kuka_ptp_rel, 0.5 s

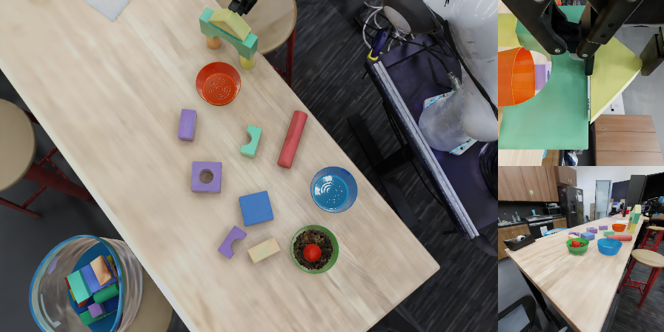R joints -53 35 -24 -101 90 70 133, 425 -464 179, 86 51 0, 0 0 100, 49. Camera 668 71 1243, -9 -17 -98, -88 47 0

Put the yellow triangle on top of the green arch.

PTP_REL {A1 -0.24, A2 0.11, A3 0.25, A4 0.15, A5 -0.03, A6 0.02, A7 -0.07}
GRIP(71.5)
